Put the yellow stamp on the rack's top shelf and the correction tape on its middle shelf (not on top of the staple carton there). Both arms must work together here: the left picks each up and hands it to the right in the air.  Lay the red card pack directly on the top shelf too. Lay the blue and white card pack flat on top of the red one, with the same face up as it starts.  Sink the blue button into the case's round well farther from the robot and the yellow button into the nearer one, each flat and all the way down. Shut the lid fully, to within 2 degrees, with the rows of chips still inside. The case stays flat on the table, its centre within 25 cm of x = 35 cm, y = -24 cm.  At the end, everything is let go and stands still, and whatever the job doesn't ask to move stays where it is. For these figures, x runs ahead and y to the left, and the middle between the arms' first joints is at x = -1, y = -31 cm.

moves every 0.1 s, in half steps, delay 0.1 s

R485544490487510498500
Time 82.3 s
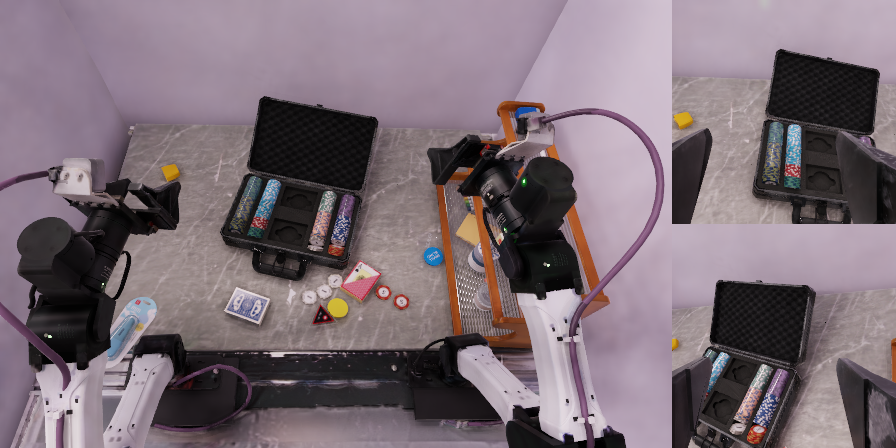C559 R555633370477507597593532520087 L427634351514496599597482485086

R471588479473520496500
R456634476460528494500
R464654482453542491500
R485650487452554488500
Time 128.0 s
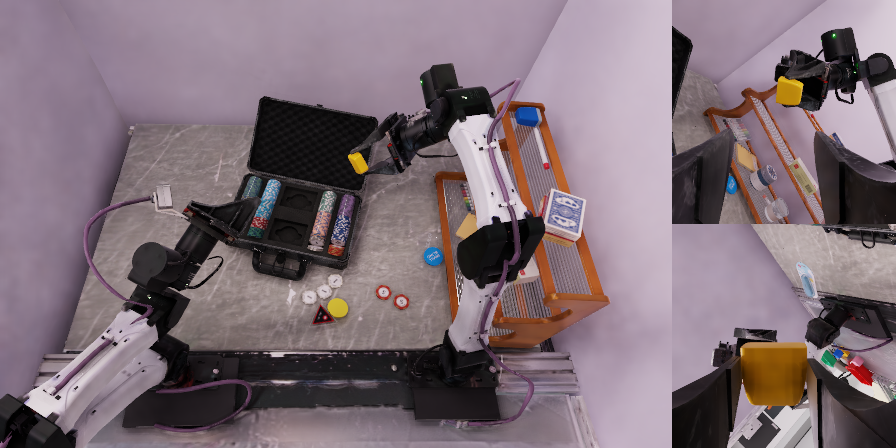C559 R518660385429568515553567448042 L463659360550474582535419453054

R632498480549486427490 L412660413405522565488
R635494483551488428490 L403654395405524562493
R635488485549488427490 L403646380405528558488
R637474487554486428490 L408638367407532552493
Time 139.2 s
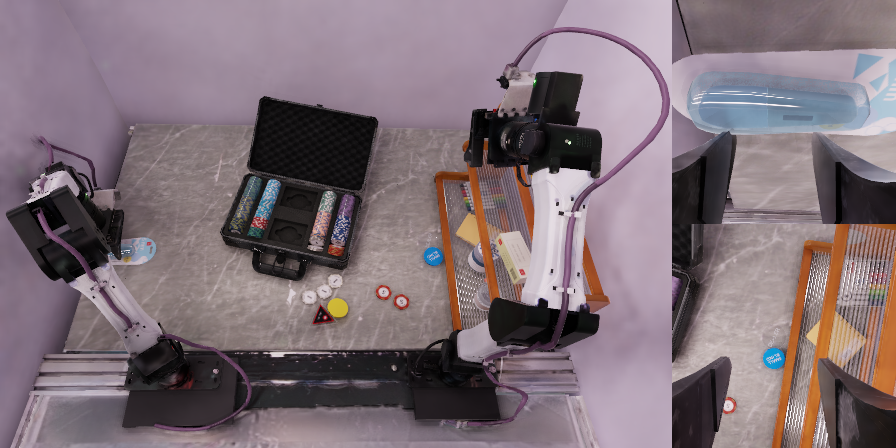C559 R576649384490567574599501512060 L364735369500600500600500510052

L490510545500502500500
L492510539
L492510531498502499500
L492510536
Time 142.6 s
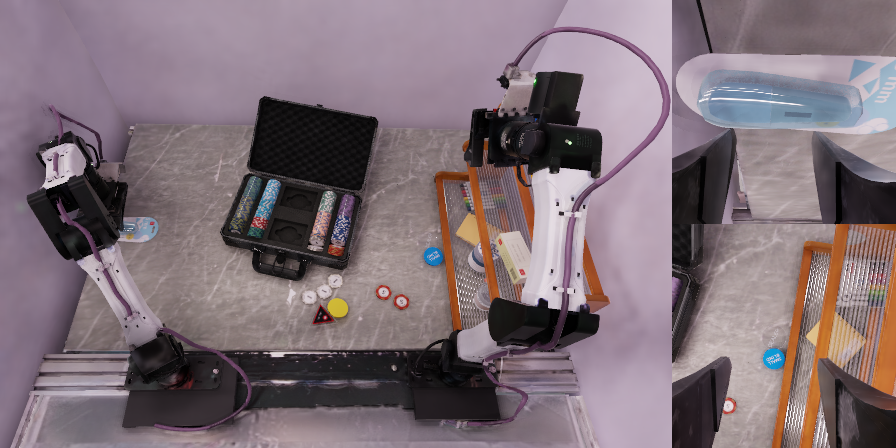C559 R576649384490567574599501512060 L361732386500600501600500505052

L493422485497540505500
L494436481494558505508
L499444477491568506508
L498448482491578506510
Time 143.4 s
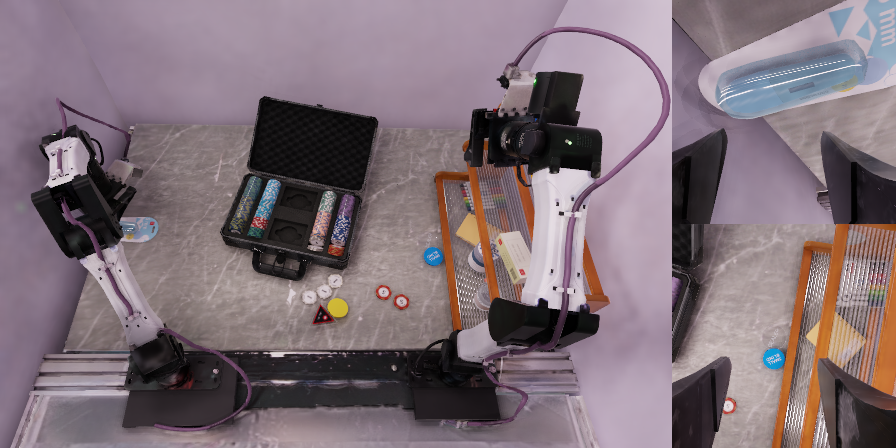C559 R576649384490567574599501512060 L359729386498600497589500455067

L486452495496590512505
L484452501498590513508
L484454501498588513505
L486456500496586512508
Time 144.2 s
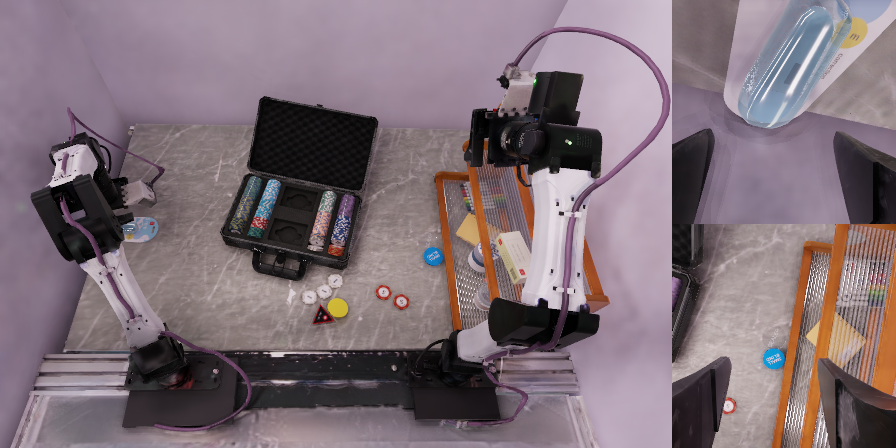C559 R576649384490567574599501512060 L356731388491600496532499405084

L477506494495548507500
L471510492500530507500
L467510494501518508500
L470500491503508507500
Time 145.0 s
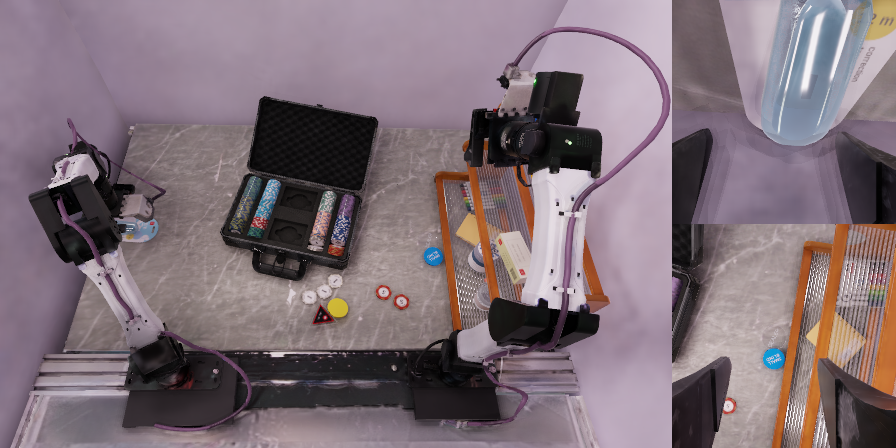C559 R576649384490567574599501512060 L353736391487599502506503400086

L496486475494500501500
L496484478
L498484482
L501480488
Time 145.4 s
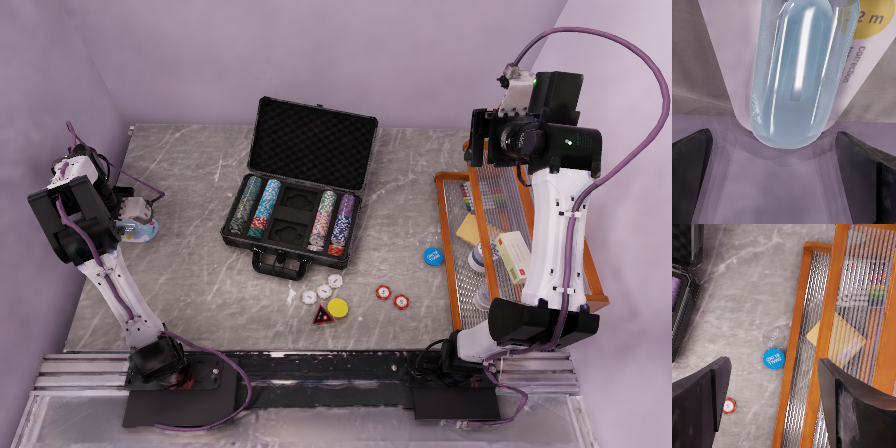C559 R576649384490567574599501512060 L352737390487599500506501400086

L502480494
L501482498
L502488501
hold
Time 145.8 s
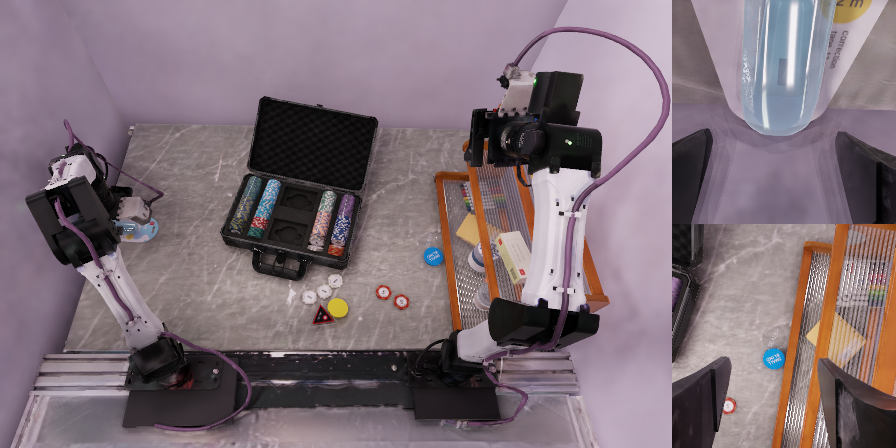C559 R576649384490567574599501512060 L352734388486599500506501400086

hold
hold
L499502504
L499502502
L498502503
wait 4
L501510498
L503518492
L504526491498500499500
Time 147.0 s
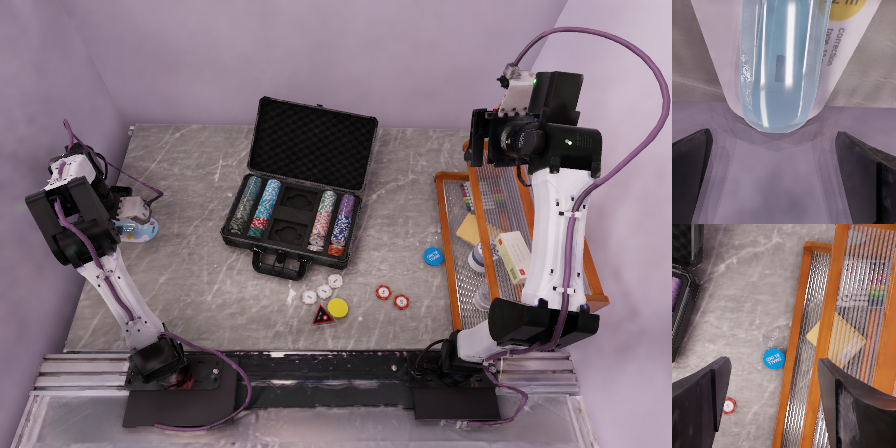C559 R576649384490567574599501512060 L352734388486599500506501400086

L505532489
L502528494498500499500
L501530496
L502532494497500498500
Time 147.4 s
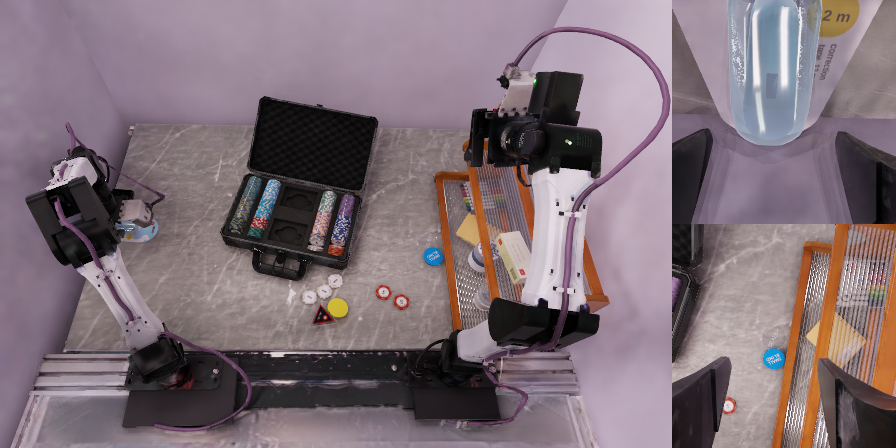C559 R576649384490567574599501512060 L353736387486599499506500400086

L498532499498500499500
L496532502500500500500
L497532500
L500530497
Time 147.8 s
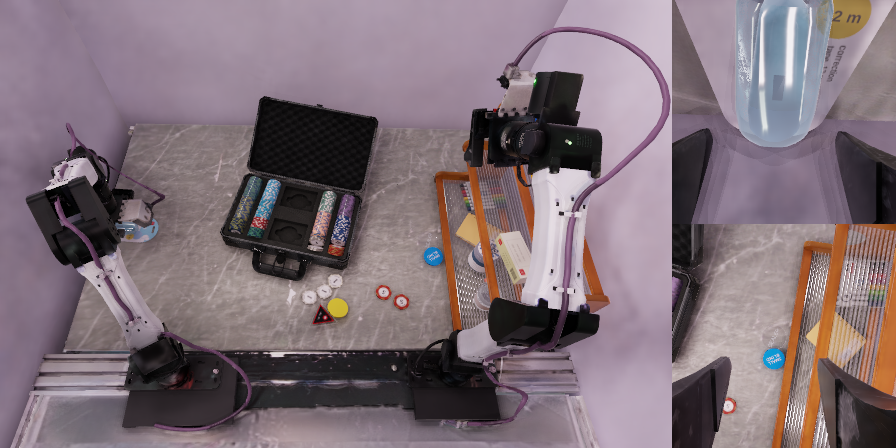C559 R576649384490567574599501512060 L352736388486599501506502400086

L502528494
L503528492
L503528492
L503528492
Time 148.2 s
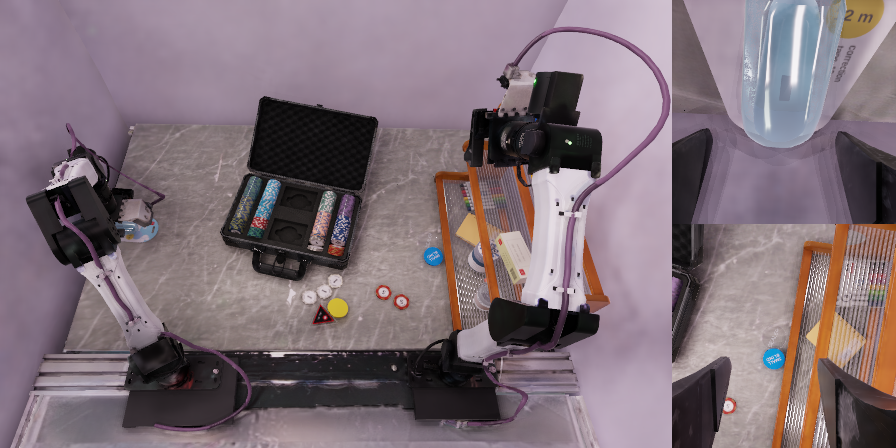C559 R576649384490567574599501512060 L352737389485599502506502400086

L503526492
L502518494
L502510497
L507508497
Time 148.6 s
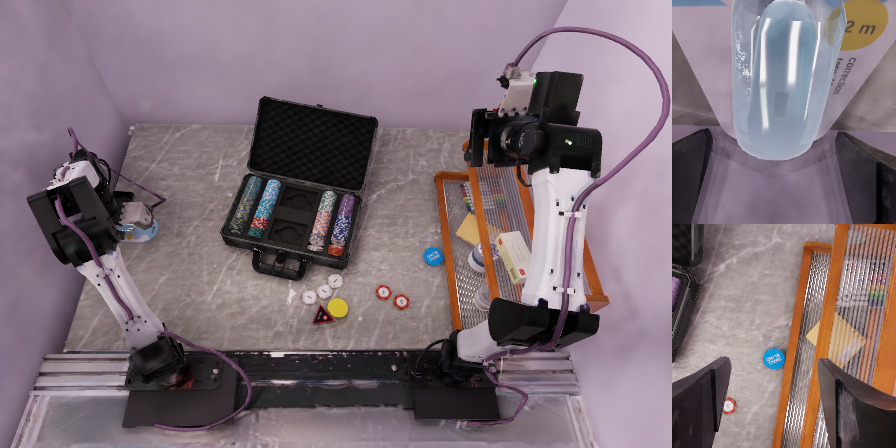C559 R576649384490567574599501512060 L351739388484599500506501400086

L507506497
L507506497
L508506499
L508504499
L507504497
L507504497
L507504497
L507504497
L506504499
L506504499
L506504499
L504504498500500497467
L504504498500500497467
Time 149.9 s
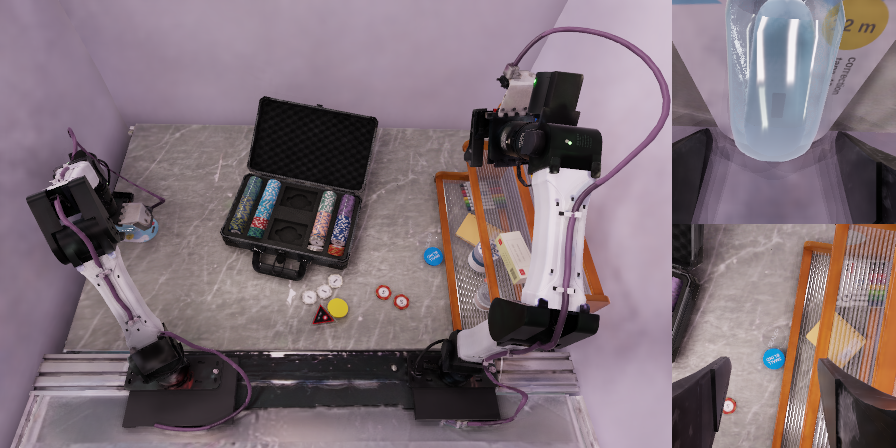C559 R576649384490567574599501512060 L351739388484599500507501400082

L503502500500500497475
L505500506500500500491
L505500506500500500491
L504500505500500500491
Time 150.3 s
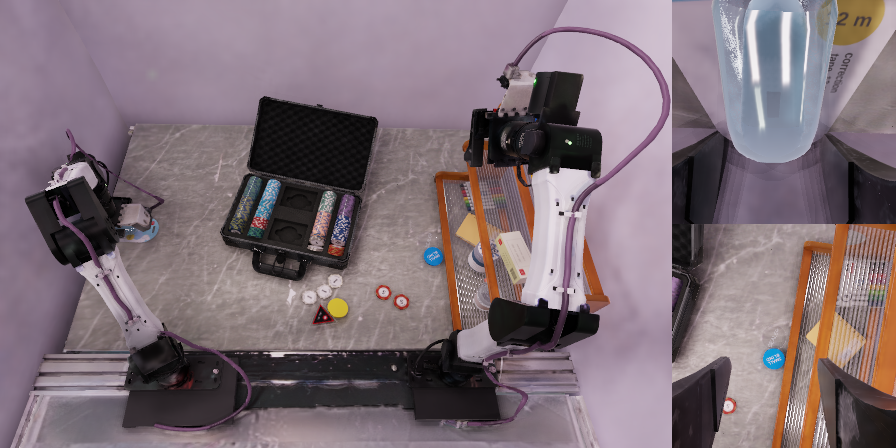C559 R576649384490567574599501512060 L350740387485599499507500400063

L504500505
L504500505
L504500505
L504500505
L504500505
L504500505
L504500505
L502500504
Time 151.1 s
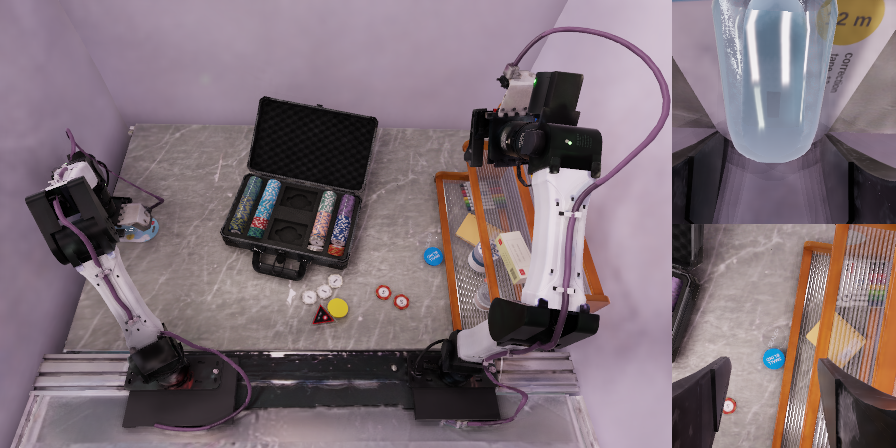C559 R576649384490567574599501512060 L350740387485599499508500400063

L503500502
L503500502
L502500504
L503500502
L502500504
R469516488513488485500 L501478508504502501490
R440532474526476470500 L499454512506502502490
R414544466540466457496 L502440511506502502490
R415526472556462452500 L503428510506502502490
R424510493567466450494 L516418494503500502490
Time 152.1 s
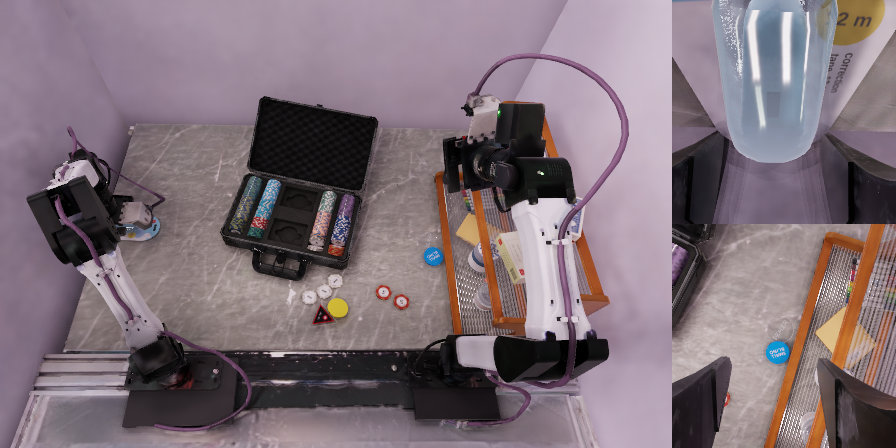C559 R564658376486564575596489527058 L352739388486599499507500400063

R428514505567470450500 L527410480500498503490
R424520510566470449495 L534394473504498505490
R425520508565472450500 L530376472506496512490
R426516504566474451495 L540374467508494513490
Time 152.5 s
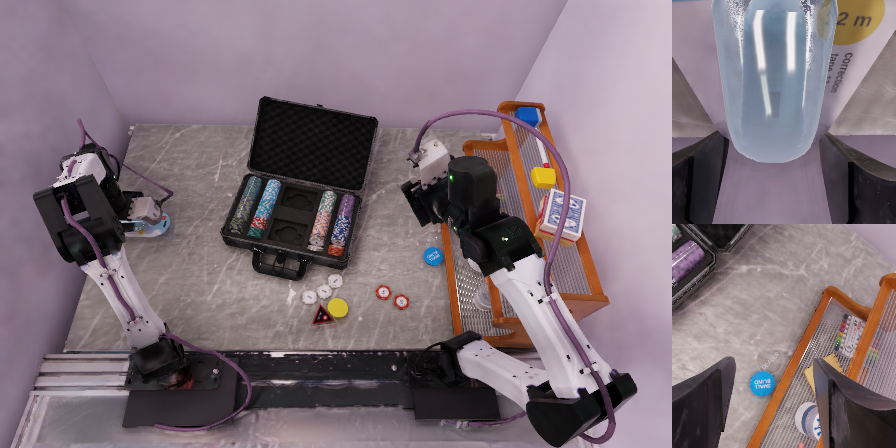C559 R549666371478547586580459543052 L361734388492600497504497400063

R427510500567474454500 L553382467508492513490
R422514496567474454494 L578400462509492511490
R417518496564472455500 L594412461510492510490
R415520492564472455495 L600416463513490509490
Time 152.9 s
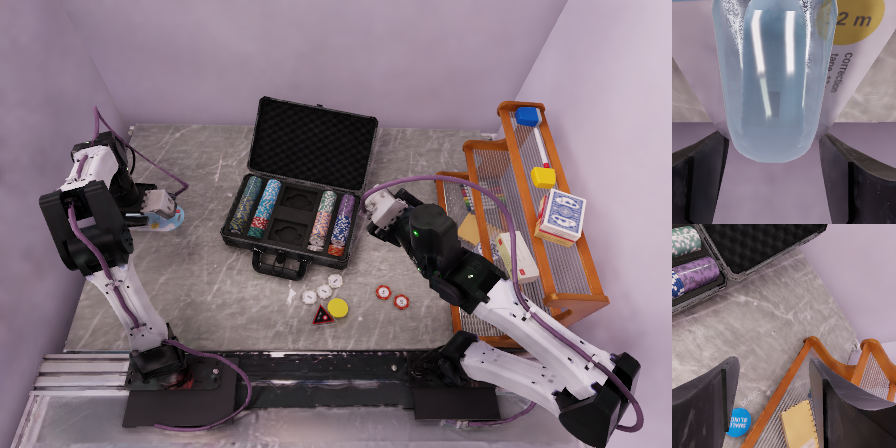C559 R534674367467531589556430544046 L376723385493600499502499400063

R415520489564470455500 L601416468516488509490
R413516485564468457495 L598416472517486507490
R412514479563468459500 L600420470518486505490
R411510476564466462495 L601416476521486505490
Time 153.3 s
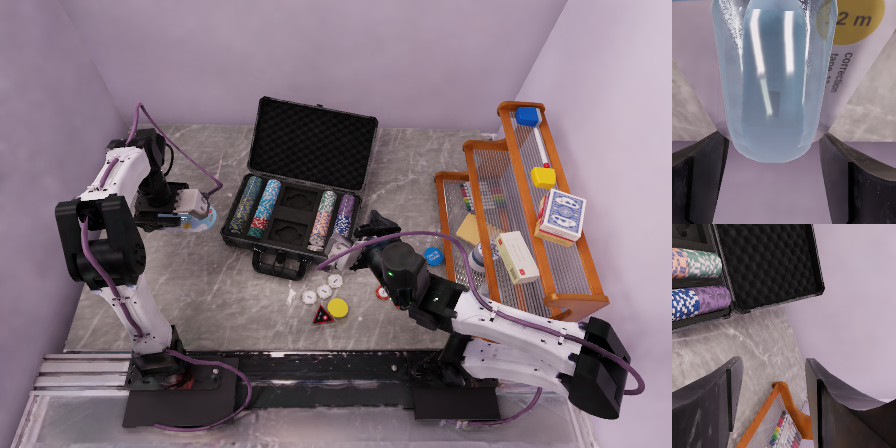C559 R519683363454519587526409534041 L398716382496600502501502400063

R410506471565464463500 L600412480524484505490
R410506471564462465495 L600412483524484505490
R408504467561458465500 L599416484523482502490
R404488476557460474500 L601422488522482503490
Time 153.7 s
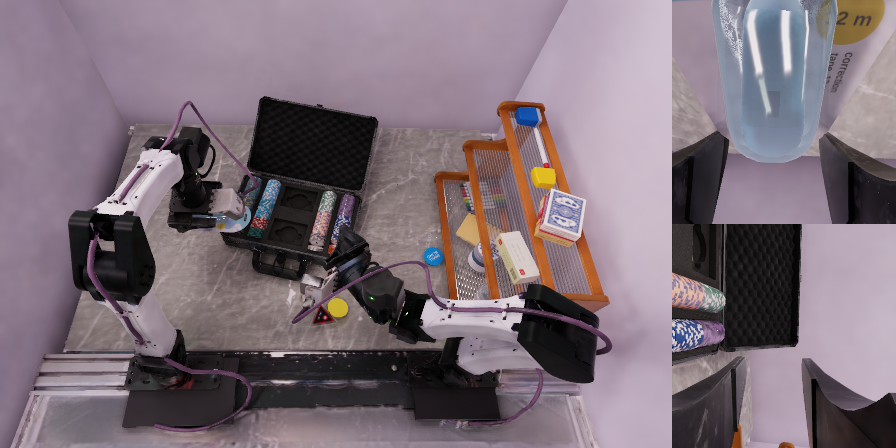C559 R503692359439512579493401510035 L423709377498600504500504400063

R400474486552464483500 L601424496523482502490
R410466510541474494500 L602420494524482500490
R416454529529482504500 L599420494524480500490
R444448524522488511500 L555434502520480502490
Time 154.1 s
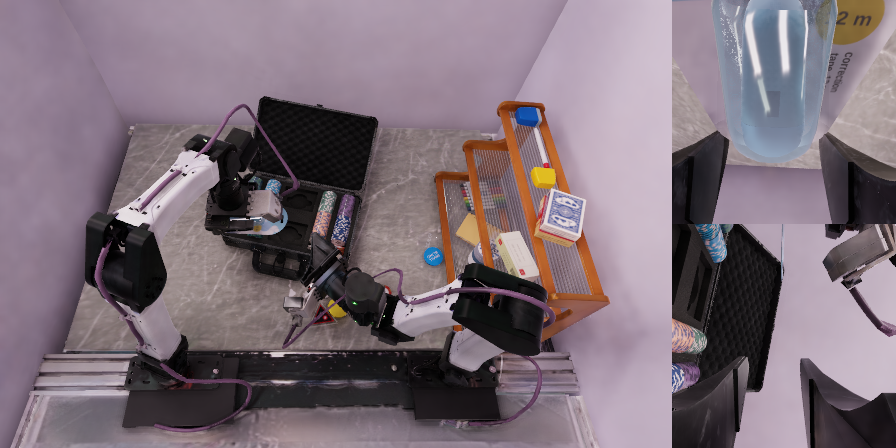C559 R489694359429508570480402491035 L446702373501600508500508400063

R474456516515492510500 L512450511519480504490
R494472505509496509500 L472464519518482505490
R499482504505496506500 L461466524518484505490
R501484506505498506500 L462466529520488507490
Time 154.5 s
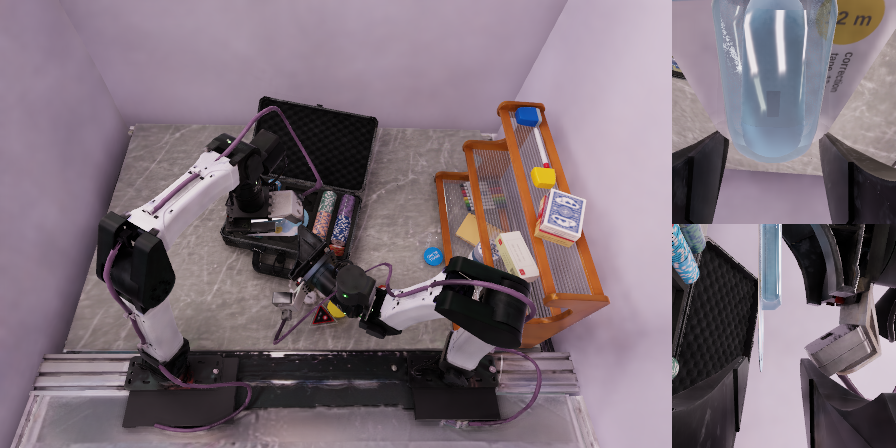C559 R485691360427504569483402487035 L452700371501600507503507400063

R501484506505498506500 L462466529520490507490
R502486504504500505500 L466466527518492505490
R500492503 L475466524519494504490
L487470518516498502490
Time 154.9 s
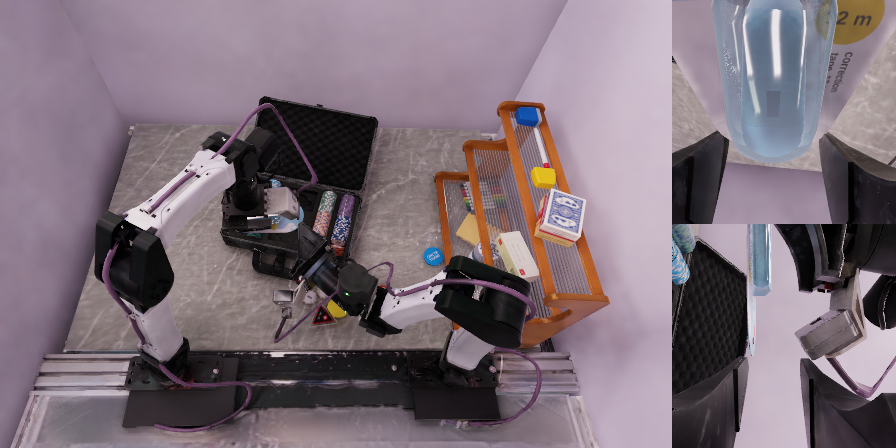C559 R485689361427500568485402485035 L449699372499600510507510401063

L495480511512500501490
L500492507
L501502506
L504506505
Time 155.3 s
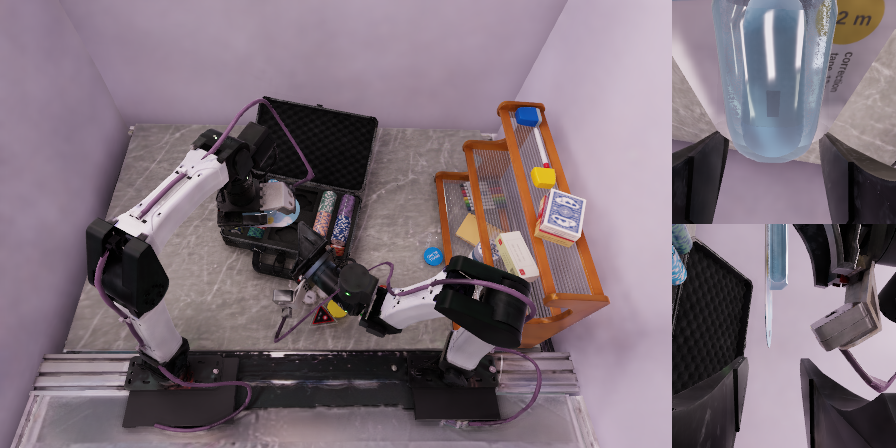C559 R485689361427500568486402484035 L447695374498599516508516402063

L505506503
L505506503
L504506501
L503506500
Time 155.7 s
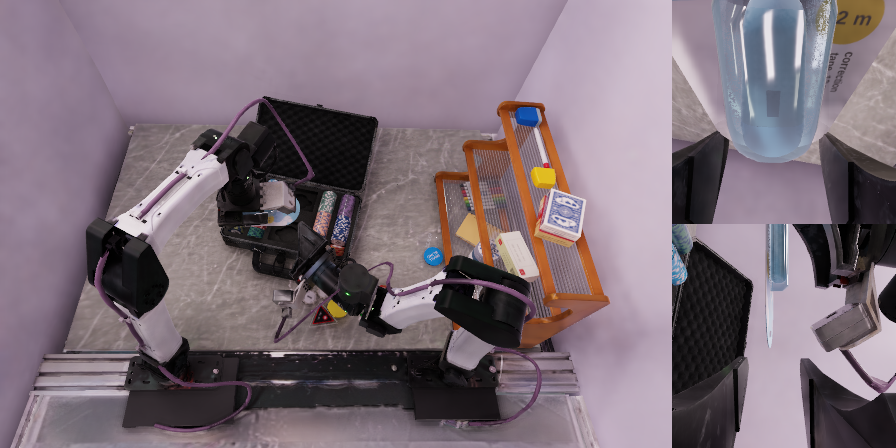C559 R485689361427500568486402484035 L447695374498599516508517402063

L503506500
L501506498
L501506498
L501506498
L516498494498506499490
L530490489501510498490
L527488490501510498490
L535488485501514498490
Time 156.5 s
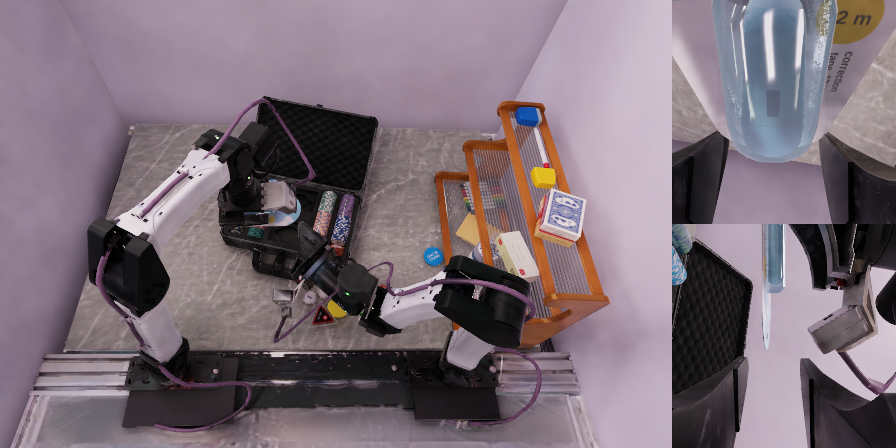C559 R485689361427500568486402484035 L449695374499599517506517402063

L532490483500512500490
L531492480498512499490
L524492483497510500490
L519492484497510500490
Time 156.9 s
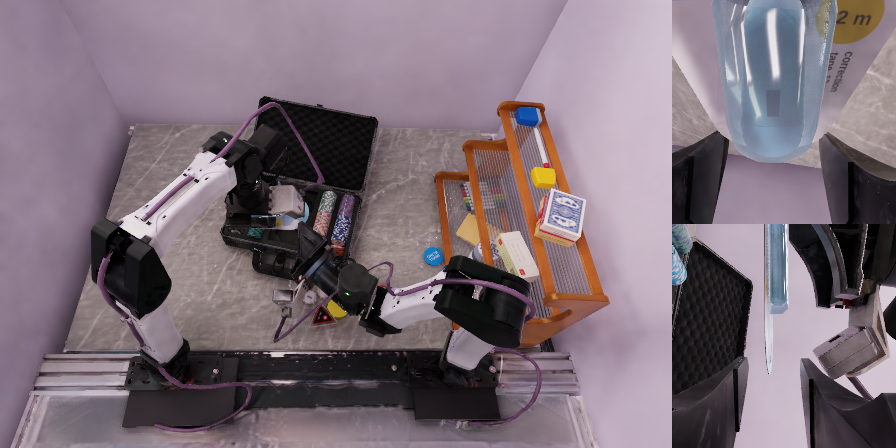C559 R485689361427500568486402484035 L453695373500598517501517402063

L517494483496508502490
L517498480496510502490
L521498478496510502490
L519498477496510502490
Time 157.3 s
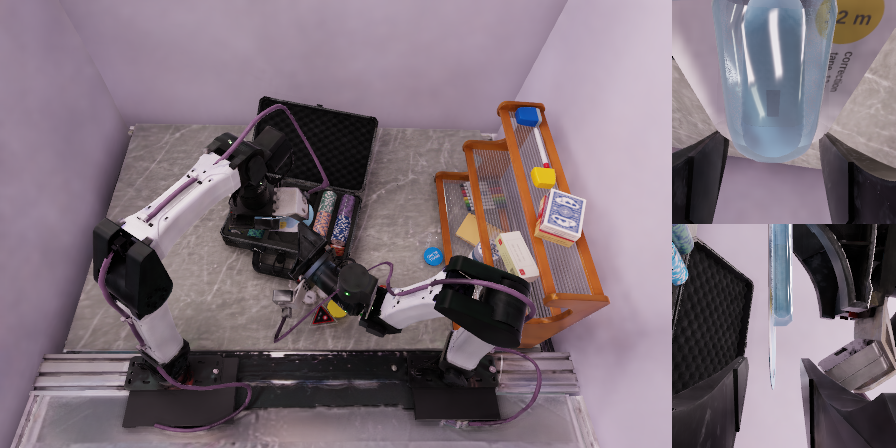C559 R485689361427500568485402485035 L456694372500598518498518402063

L514498480496508502490
L507498483496506502490
L502498487496504502490
L500498486496504502490
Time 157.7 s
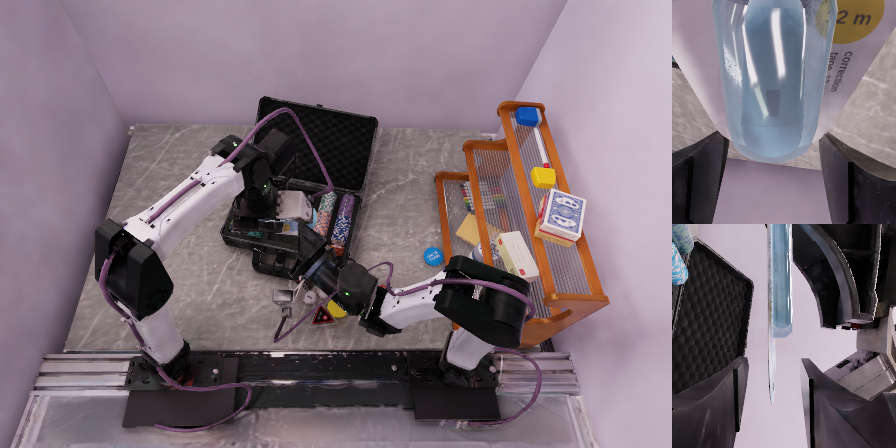C559 R485689361427500568485402485035 L457694371501598517496517402063

L500498486496504502490
L502498487496504502490
L501498488
L501498491
L501498496
hold
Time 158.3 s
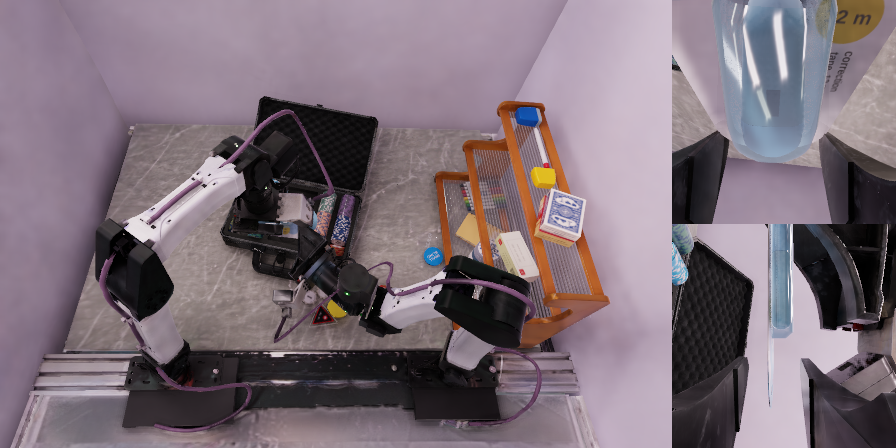C559 R485689361427500568485402485035 L457694370500599516494516401063

hold
hold
R500500500500500500466
R500500500500500500466
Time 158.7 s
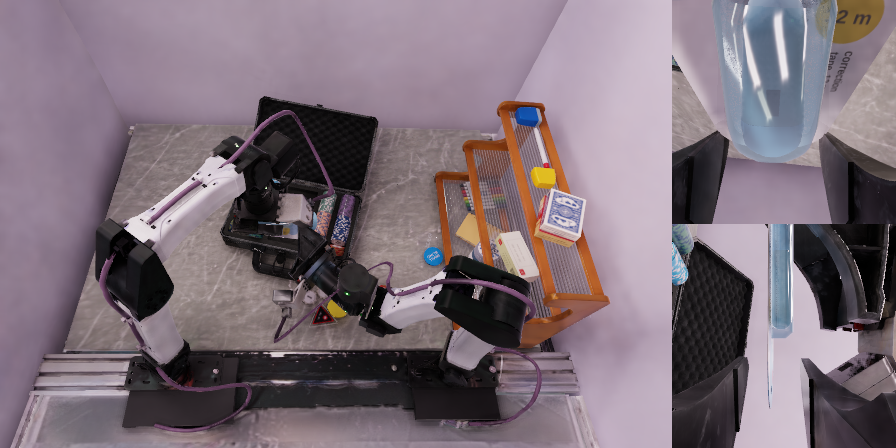C559 R485689361427500568485402485030 L457694369500599515494515401063

R500500500500500500477
R500500500500500500493
R500500500500500500493
R500500500500500500493
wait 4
L500498500500500500525
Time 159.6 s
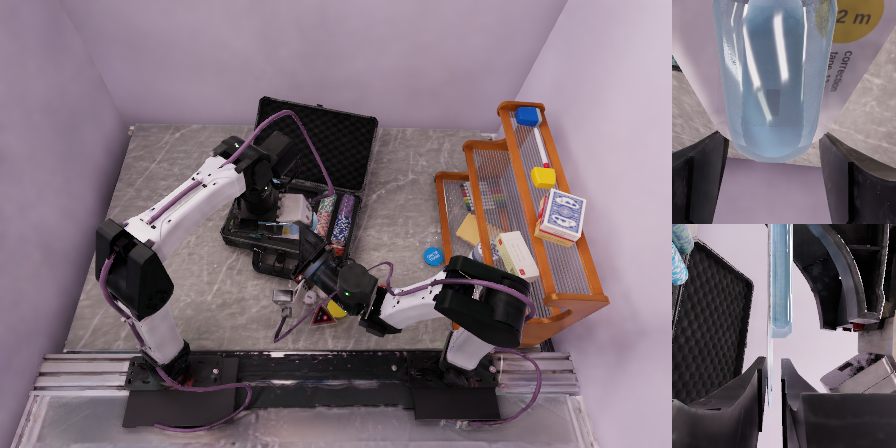C559 R485689361427500568485402485009 L457694369500599515494515401063

L499498502500500500525
L500498500500500500521
hold
hold
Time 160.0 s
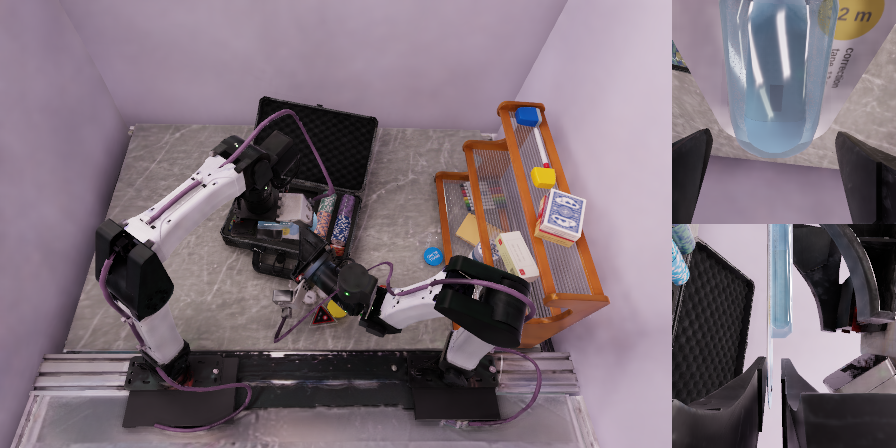C559 R485689361427501568485402485009 L458694370500599516494516401086

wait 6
R523498495 L474502502
R546496491 L447502502
R577492498499512502493 L425502508
R601486506497522505493 L411508511
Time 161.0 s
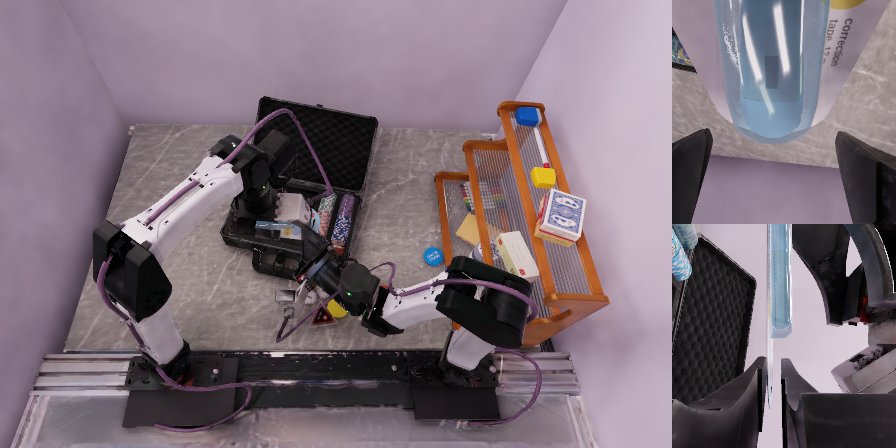C559 R488690361427501569484402485009 L455693370500599516493516402086

R624484526493542510493 L439512511
R644494543487560508493 L469520505
R657496559483574510493 L492520501
R663494564481582513493 L498520499
